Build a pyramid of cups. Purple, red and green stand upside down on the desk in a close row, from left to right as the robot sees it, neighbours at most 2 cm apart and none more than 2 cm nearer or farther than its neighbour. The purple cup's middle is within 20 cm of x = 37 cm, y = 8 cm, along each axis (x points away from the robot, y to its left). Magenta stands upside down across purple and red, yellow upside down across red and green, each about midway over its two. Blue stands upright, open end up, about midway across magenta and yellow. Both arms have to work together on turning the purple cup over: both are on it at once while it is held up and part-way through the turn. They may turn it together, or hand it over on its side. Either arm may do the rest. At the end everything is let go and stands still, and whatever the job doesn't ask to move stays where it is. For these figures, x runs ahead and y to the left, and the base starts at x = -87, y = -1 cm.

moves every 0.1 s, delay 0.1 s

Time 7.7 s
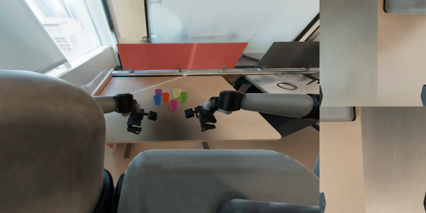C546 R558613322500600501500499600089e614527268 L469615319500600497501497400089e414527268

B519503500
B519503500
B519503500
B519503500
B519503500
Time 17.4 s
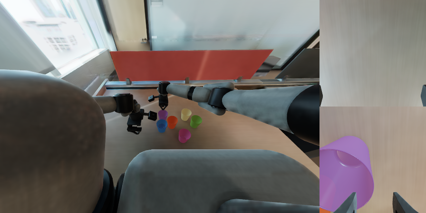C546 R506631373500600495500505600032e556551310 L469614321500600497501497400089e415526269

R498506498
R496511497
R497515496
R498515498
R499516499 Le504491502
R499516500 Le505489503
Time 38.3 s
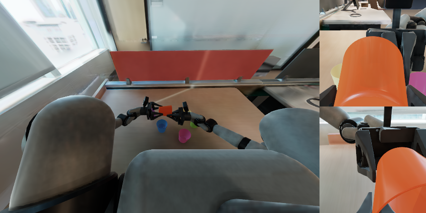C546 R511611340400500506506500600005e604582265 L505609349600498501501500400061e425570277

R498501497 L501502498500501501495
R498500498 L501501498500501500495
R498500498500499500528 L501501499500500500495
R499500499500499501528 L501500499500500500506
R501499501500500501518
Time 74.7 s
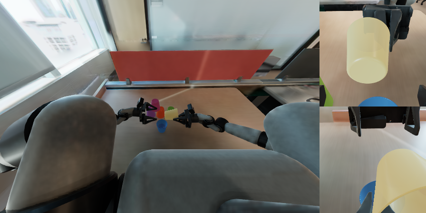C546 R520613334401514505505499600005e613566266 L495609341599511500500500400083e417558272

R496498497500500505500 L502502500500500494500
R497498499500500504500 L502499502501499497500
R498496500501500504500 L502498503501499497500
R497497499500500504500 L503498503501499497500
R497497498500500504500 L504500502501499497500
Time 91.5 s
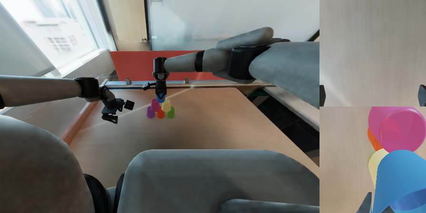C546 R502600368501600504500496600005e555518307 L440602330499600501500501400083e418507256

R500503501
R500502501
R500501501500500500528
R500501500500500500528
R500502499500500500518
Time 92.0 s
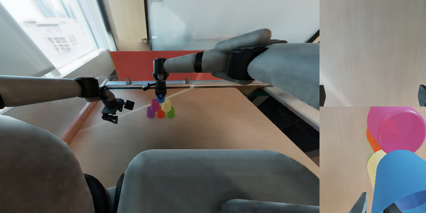C546 R501601368501600504500496600022e554518308 L440602330499600501500501400083e418507256

hold
hold
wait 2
R500489500
R500477500
R502459496
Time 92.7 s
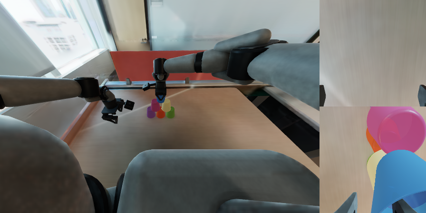C546 R501600368501600505499495600031e555517307 L440602330499600501500501400083e418507256

R507448493
R514457489501501501540
R518473487501502500540
R518486486500502500540
R515489489500501500525
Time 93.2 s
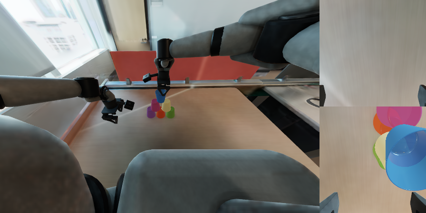C546 R506583362501600504499496600071e561505302 L440602330499600501500501400083e418507256

R511490492500501500513
R510493494
R509495493
R508496494
R507496496
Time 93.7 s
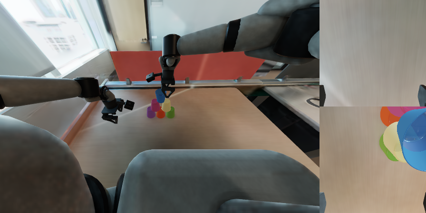C546 R511580358501600504499496600089e567502299 L440602330499600501500501400083e418507256

R506497496
R505497496
R505497496
R505497496
R504498497
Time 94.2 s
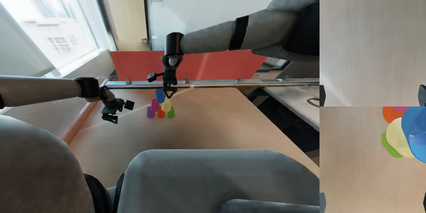C546 R513579356501600504499496600089e569501298 L440602330499600501500501400083e418507256

R503498499
R502498500
hold
hold
hold
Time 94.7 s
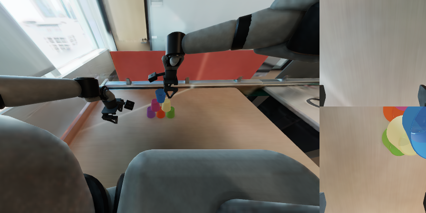C546 R513579356501600504500496600089e570501297 L440602330499600501500501400083e418507256

hold
hold
hold
hold
hold
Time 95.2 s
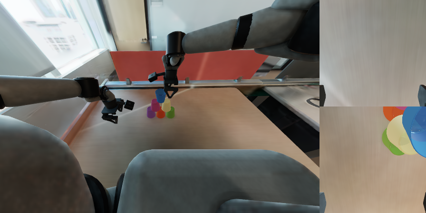C546 R514578356501600504500496600089e570500297 L440602330499600501500501400083e418507256

hold
hold
hold
hold
hold
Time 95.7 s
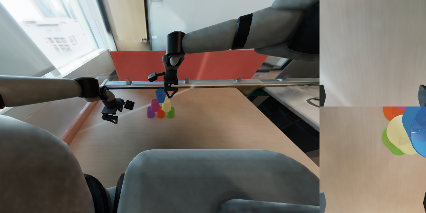C546 R514578356501600504500496600089e570500297 L440602330499600501500501400083e418507256

done
